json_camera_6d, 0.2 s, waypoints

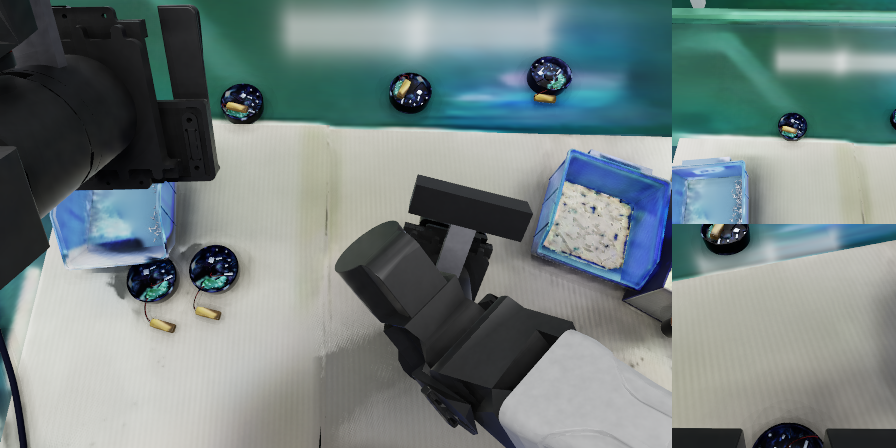R 103 55 526, 20 -41 89, 96 26 -10, 8. L -139 -66 354, -2 -47 88, 100 -2 1, 74. Camera 537, 0 -35 -94
{"right": {"position": [0.103, 0.055, 0.526], "rotation": [0.188, -0.875, -0.447, 0.962, 0.256, -0.095], "gripper": 0.008}, "left": {"position": [-0.139, -0.066, 0.354], "rotation": [-0.013, -0.883, -0.468, 1.000, -0.019, 0.008], "gripper": 0.074}}

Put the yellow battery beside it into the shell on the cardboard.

{"right": {"position": [0.102, 0.056, 0.526], "rotation": [0.187, -0.875, -0.446, 0.962, 0.255, -0.097], "gripper": 0.015}, "left": {"position": [-0.139, -0.065, 0.355], "rotation": [-0.013, -0.884, -0.466, 1.000, -0.019, 0.008], "gripper": 0.074}}
